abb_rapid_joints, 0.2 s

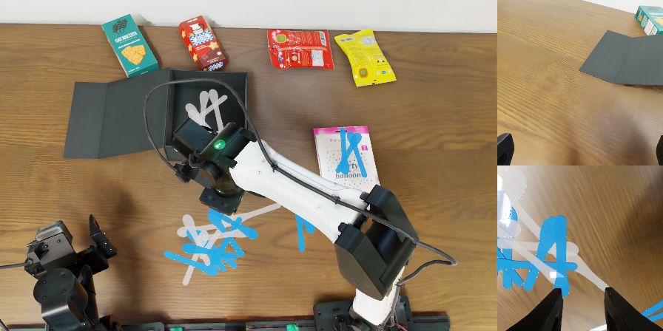R joints 46 111 88 -68 1 -12, 259 6 107, 0 -2 -100, 85 -52 1, 28. L joints 11 1 7 -29 -3 -7, 211 304 135, 89 25 -39, 30 -95 8, 90. Camera 31 45 924, 33 -10 -94, -11 -99 7
T_ROB_R: MoveAbsJ [46.1,111.2,88.3,-67.8,0.8,-12.3], vmax, fine, tool0;
T_ROB_R: g_MoveTo 28.1;
T_ROB_L: MoveAbsJ [10.6,0.9,6.8,-29.1,-3.4,-7.1], vmax, fine, tool0;
T_ROB_L: g_MoveTo 89.6;

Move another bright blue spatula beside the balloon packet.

T_ROB_R: MoveAbsJ [48.8,110.2,82.1,-63.7,0.1,-6.2], vmax, fine, tool0;
T_ROB_R: g_MoveTo 28.2;
